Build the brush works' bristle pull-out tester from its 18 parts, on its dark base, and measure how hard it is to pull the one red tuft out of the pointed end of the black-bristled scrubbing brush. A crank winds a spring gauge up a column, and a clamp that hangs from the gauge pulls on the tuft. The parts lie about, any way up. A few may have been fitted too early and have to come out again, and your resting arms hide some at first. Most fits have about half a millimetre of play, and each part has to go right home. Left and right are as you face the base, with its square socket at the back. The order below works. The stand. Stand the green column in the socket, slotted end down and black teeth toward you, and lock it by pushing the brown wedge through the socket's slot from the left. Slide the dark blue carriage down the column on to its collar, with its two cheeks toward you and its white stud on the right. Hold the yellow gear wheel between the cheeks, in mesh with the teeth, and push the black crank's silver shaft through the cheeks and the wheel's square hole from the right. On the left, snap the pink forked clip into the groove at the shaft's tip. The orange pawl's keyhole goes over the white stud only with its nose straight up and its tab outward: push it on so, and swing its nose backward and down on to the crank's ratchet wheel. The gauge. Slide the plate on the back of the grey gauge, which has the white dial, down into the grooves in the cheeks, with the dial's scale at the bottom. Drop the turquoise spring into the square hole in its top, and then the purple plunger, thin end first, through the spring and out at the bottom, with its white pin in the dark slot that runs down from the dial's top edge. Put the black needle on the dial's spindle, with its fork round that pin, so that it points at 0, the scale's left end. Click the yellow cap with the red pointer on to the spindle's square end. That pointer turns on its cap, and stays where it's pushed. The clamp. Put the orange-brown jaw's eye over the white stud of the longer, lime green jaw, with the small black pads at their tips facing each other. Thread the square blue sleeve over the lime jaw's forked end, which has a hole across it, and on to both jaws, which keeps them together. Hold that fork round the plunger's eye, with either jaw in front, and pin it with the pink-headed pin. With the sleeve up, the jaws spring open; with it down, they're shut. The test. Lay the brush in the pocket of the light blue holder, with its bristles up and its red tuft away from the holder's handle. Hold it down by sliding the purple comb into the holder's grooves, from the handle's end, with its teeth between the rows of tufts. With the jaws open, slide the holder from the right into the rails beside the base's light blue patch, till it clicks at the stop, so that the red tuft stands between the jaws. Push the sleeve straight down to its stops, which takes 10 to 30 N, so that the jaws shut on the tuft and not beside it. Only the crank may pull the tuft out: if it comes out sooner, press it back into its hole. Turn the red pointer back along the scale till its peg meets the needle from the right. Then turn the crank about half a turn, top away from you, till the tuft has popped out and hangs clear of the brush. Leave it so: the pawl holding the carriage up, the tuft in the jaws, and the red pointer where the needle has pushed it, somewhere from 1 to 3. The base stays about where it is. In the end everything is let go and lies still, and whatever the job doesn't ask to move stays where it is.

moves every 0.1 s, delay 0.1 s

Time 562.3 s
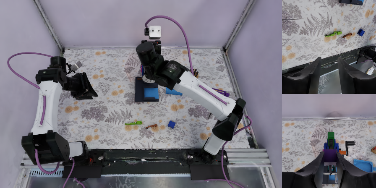C559 R507644395496523597600501504022 L444685362546581537585448508030

R500502501 L479502511523513522500
R500502500 L478500512523513522500
R500502500 L478498513522513523500
R499502500 L478497514521512522500
L479497515519510521500
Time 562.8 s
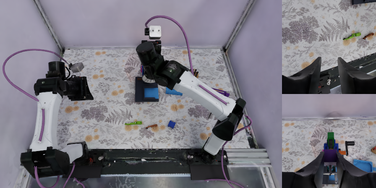C559 R507644395496523597600501504022 L439684360535580549594468485030

L481498515517508518500
L482496516516507517500
L482495516515507517500
L485495516513505514500
L487495516511504512500
